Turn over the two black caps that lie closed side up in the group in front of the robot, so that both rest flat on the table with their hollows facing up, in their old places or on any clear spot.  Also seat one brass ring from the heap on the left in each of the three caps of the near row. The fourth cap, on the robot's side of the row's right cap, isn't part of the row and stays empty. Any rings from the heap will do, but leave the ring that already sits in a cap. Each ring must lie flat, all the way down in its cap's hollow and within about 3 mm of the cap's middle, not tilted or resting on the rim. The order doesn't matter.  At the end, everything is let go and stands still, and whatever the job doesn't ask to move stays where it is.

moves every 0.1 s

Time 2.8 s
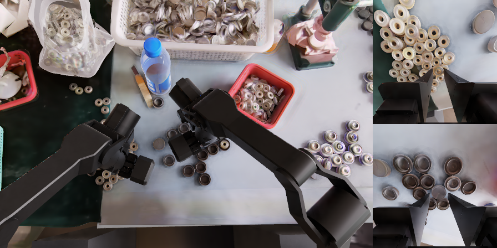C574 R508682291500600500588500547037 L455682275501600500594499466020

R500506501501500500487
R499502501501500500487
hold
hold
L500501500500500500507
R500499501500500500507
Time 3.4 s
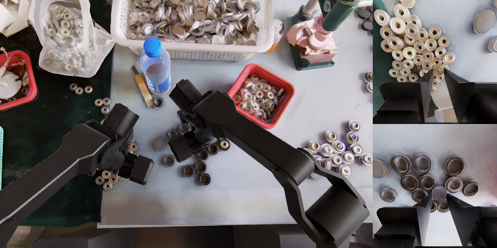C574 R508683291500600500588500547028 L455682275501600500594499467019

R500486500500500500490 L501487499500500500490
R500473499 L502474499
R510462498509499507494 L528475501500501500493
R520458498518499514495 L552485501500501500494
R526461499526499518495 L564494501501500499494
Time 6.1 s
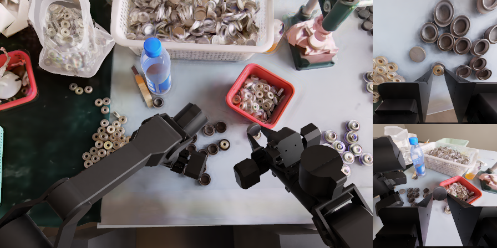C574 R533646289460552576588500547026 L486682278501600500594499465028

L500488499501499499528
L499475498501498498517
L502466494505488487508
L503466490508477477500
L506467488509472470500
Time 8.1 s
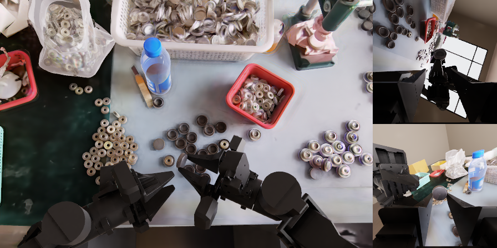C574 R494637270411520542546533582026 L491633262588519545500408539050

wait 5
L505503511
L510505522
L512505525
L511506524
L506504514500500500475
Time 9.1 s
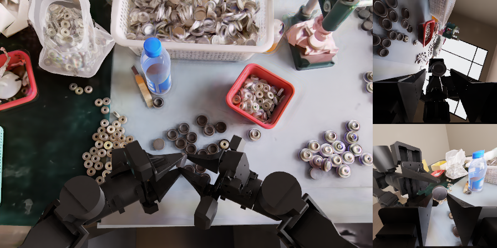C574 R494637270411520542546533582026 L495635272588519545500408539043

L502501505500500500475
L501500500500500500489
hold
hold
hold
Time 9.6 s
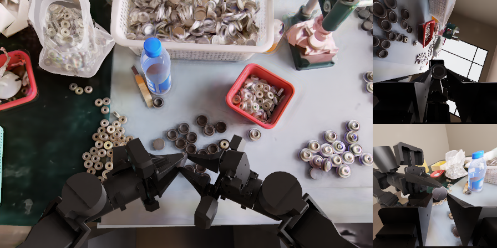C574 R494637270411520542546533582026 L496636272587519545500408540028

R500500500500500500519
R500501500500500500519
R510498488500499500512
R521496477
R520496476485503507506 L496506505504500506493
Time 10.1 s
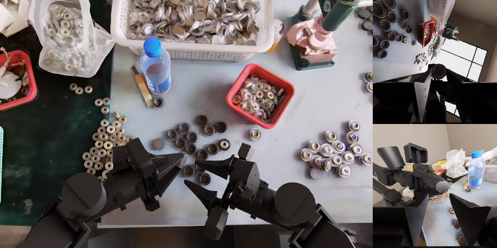C574 R499636264411520541546536581045 L496636272587519545500408539028

R516495480470506515506 L492511510510499511493
R507495491457509521500 L486521517517498520493
R499497498454510522500 L483525522523498526504
R496496502452510523500 L480528525524499530500
R496497502451510523500 L480528525523500531500
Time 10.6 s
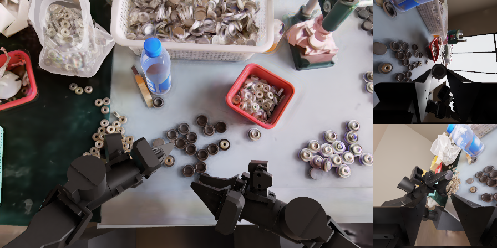C574 R500634262411521542532592523050 L488647282576535554538408507027

R496497502453509522500 L480528525521502532500
R495497502454509522500 L480528524520503533500
R497498501466507516500 L480527524518505533500
R498497501477505512500 L480527524517507533500
R499499501490502505500 L480527525515509534500
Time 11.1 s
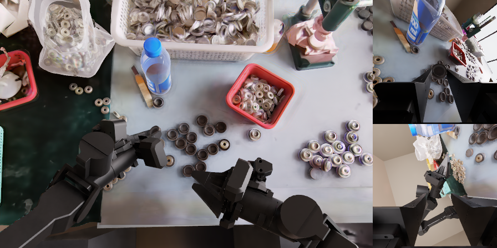C574 R499633262411521541504593462050 L478661294556554562580445475027

R500499501497501502500 L480527524513510535500
L481526522511511534500
L482525521510512533500
L486518516507509524500
L491512510504506516500
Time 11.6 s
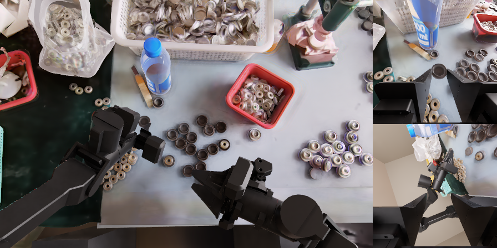C574 R499633263411521541503592461050 L470673303537567564589495454027

L496505505502502507500
L499502501
hold
hold
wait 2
L500513501
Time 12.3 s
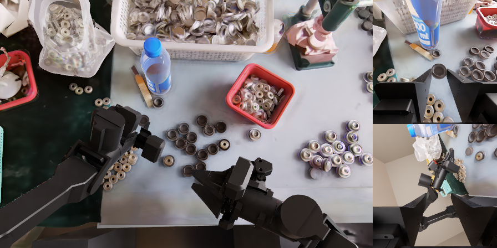C574 R499633263411520541503592461050 L469674304535568564588499452027

L500526501
L500525500
L500517500
L500509500
L500502500
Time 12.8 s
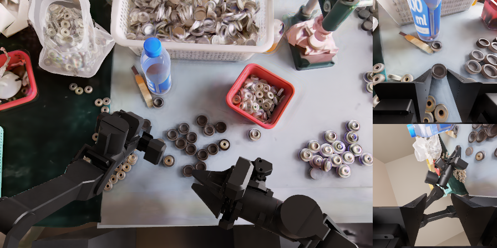C574 R499633263411520541503592461050 L469683304535568564588499452027

L500499500500500500515
L500499501500500500515
L499488498500500500510
L498477496
L502475489490502505500
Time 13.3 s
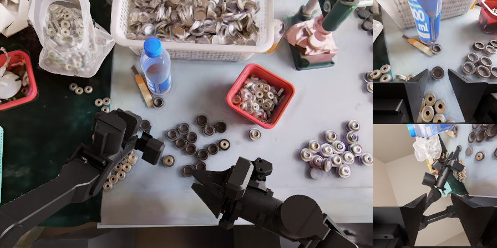C574 R499633263411520541503592461050 L469677303535570563588499452040

L508477483480505511500
L514489478471506517500
L518500479468507520500
L518505480469507521500
L517505481470507521500
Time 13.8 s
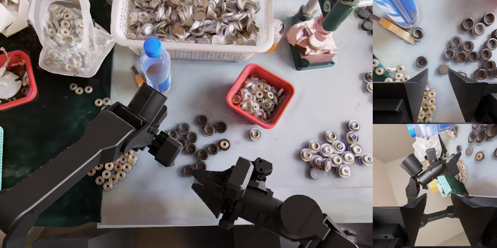C574 R499633263411520541503592461050 L476675292513598517582500443040

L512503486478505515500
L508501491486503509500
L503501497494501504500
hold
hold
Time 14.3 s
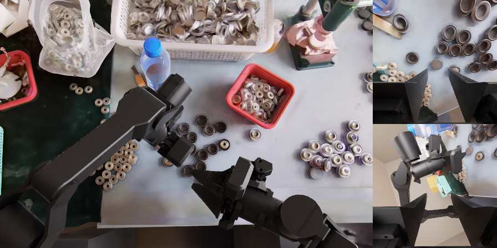C574 R499633263411520541503592461050 L479675289501600500580499440040

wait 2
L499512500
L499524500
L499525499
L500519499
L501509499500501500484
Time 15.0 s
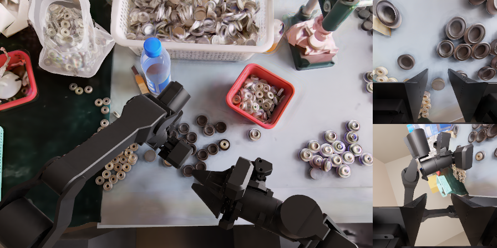C574 R499633263411520541503592461050 L479684289501600500580499440035

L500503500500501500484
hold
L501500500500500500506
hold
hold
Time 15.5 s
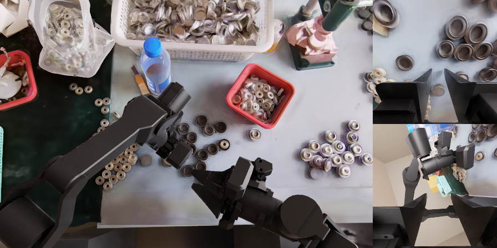C574 R499633263411520541503592461050 L479684289501600500580499440024

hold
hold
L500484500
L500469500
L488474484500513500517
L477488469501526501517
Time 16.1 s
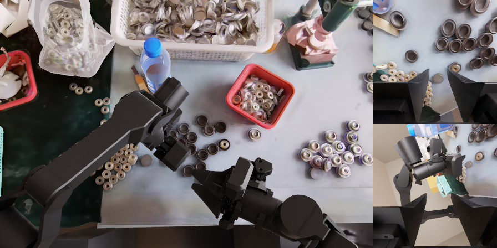C574 R499633263411520541503592461050 L476676285501600500573499431039

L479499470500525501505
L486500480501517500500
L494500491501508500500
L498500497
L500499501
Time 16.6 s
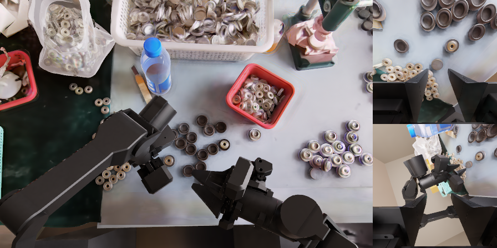C574 R499633263411520541503592461050 L471676278500600500556500417040

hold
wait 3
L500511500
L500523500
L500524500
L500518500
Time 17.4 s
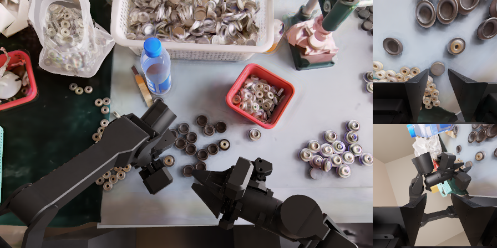C574 R499633263411520541503592461050 L471683278500600500556500417040

L500509500500500500485
L501503499500500500485
L500500500500500500495
hold
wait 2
L500486500500500500490
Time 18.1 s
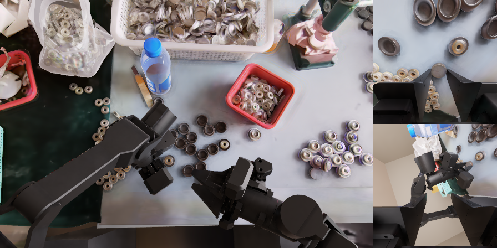C574 R499633263411520541503592461050 L471684278500600500556500417028

L500472500
L509461497507496489494
L516457495513493479495
L522460493517491470495
L523463492518491467495
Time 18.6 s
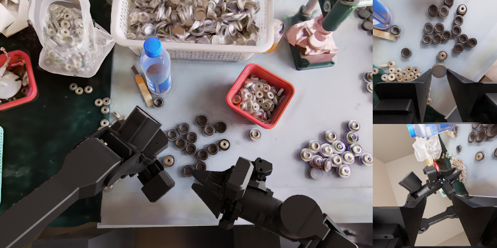C574 R499633263411520541503592461050 L477665276528594519564496423026

L524465491517492465505
L525464491516494464500
L525463491515497463500
L524463491514499463500
L523463491512502464500
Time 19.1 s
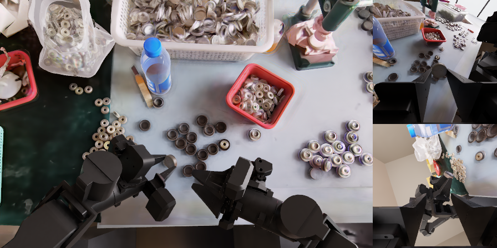C574 R499633263411520541503592461050 L490647272574552543561476425026

L522464490511504465500
L516473492508504474500
L511482494506503483500
L505493498503501493500
L502498499
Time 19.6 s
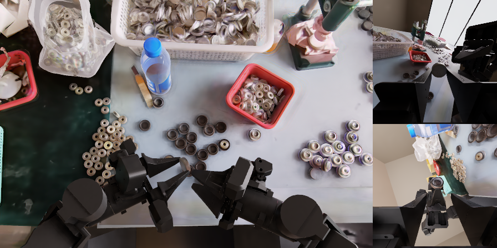C574 R499633263411520541503592461050 L496637269588519543547466419026

hold
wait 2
R495502508
R490506517
R489506520
R490505518
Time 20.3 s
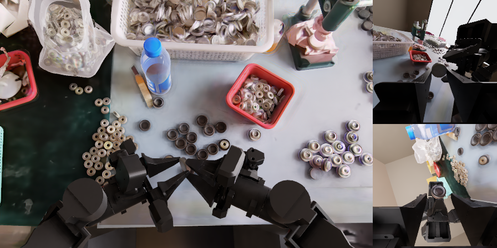C574 R496635269411521541503592461050 L496637269588520543548466419027

R494502510500499500475
R498500504500499500475
R499500500500500500489
hold
hold
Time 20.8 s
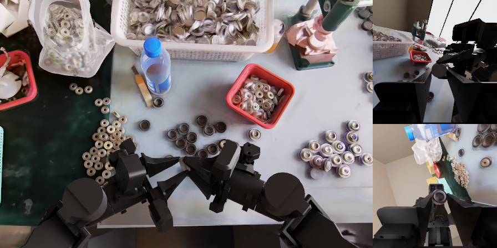C574 R495636271411521541503592461028 L496637269588519544548466419027

hold
L500500500499500500518
L500500500499500500518
L490497488500500500511
L480495476
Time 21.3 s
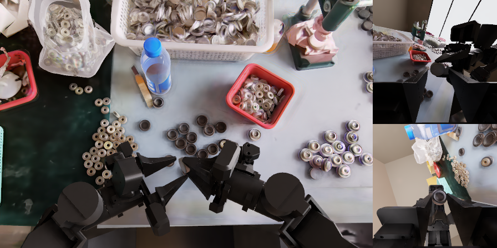C574 R495636271411520541503592461028 L494636266588519543548465419043

R506506501505500494493 L471509481497498512488
R511512503510501489493 L467522492493495523487
R520521505518501480493 L469532507490494533500
R526527506523501475504 L473537517489495536500
R528529507525499471500 L475537521488497537500
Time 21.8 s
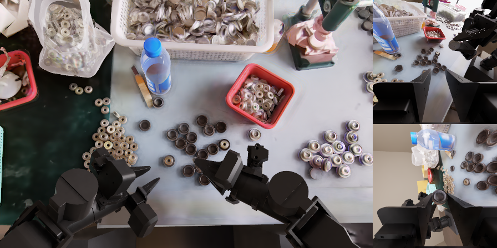C574 R503644272419533547531594486027 L479650267565562543566481427029

R528529506525498470500 L475539521486499537500
R528528506523496469500 L475537520483503536500
R529529506522495469500 L474538520482505535500
R529529507520494468500 L475536519480507532500
R529529507519493467500 L476535519479508530500
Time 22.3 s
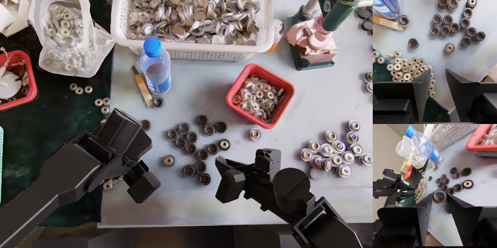C574 R517658275436552557573563524027 L466669277517597514565499424029

R528529506517490466500 L481525514483507522500
R528529505515489466500 L488517509489505515500
R527528505513488467500 L495508504495502507500
R527527505512488469500 L499502502
R520519504508491477500
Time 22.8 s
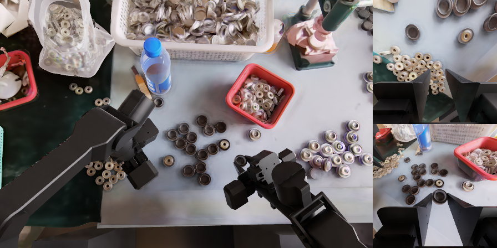C574 R530672277457567560585509551027 L462675280500600500561500421029

R513513503505494484500
R506505502502498493500
R502502501
hold
hold
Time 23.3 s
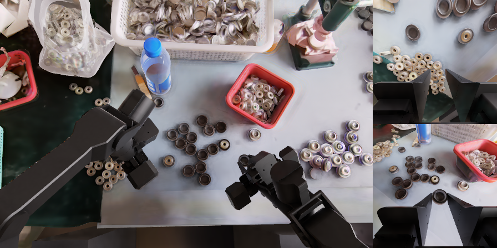C574 R532674277461569561584499554027 L462675280500600500561500421029

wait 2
R500512501 L499511499
R500523502501500501500 L499521499
R500522502 L499522499
R500517501 L500517500
R500509500 L500508500500500500486
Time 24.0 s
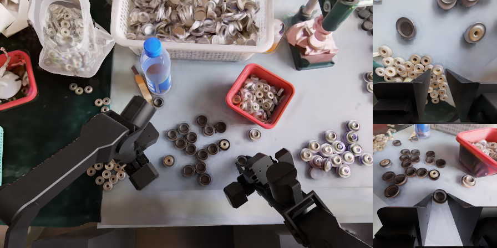C574 R532682278461568562584499554027 L462683279500600500561500421025

R500503500 L500503499500501500486
R500500500500500500515
R500500500500500500515
R500500499500500500510
hold
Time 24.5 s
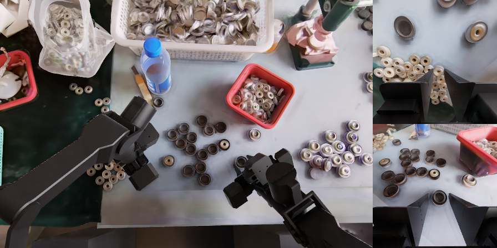C574 R532683278461568562584499554041 L462683279500600500560500420019

L500500500500500500507
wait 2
R502490497 L500489500500500500490
R504479495 L500478500
R513465495498503498520 L521476495500500499493
R522456495496506497520 L540481488500500499494
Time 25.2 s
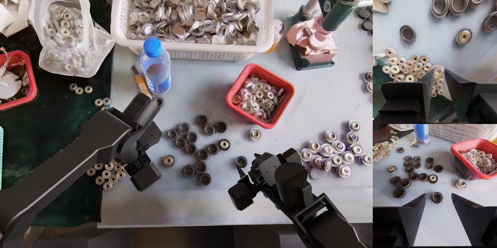C574 R535673277463570562585499552058 L466676278500600500560500420017

R532457497493510496508 L553490484500500499494
R538461499491513496500 L555497484500500500494
R539465500491515496500 L554500484500499500504
R536468500491514497500 L552500484
R526477500494510498500 L537500489
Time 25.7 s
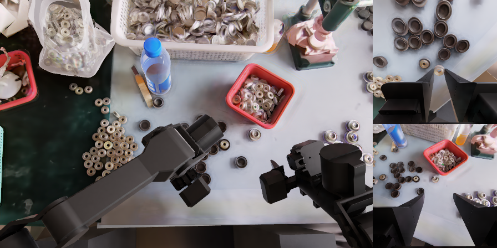C574 R553655277482580557595499531060 L492675270500600500560499420017

R517485500496507499500 L523500494
R506494500498503499500 L510500498
R502498500 L504500500
hold
hold
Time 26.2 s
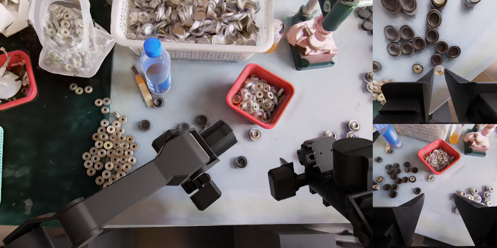C574 R556652277485582555596499528060 L497675269500600499560500420017

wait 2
L503506504
L505513506
L504516506
L503515505
L502512502
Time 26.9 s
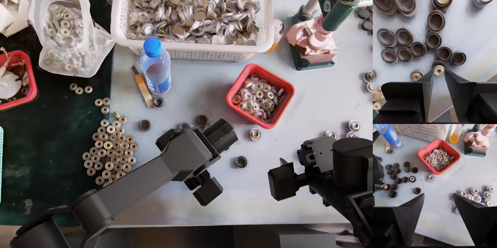C574 R556652277485582555596499528060 L498681271500600500561500421017

L501509500
L500505500
L499502500
L500500499500501500515
L500500499500501500515
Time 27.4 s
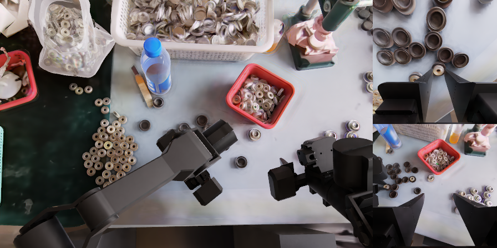C574 R556652277485582555596499528060 L498683271500600500560500420028

L496487501500498499509
L491474502499494500500
L473479507500482499500
L455491511499472500500
L448500514499466500500
